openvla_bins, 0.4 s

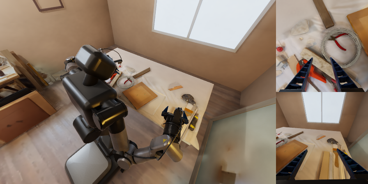R 258 125 695, 38 -52 77, 92 27 -27, 101. L -227 -232 1175, 47 45 75, 29 73 -62, 58. Camera 825, 0 -66 -76

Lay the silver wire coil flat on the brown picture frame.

128 128 128 128 128 128 255 147 139 140 122 121 142 127
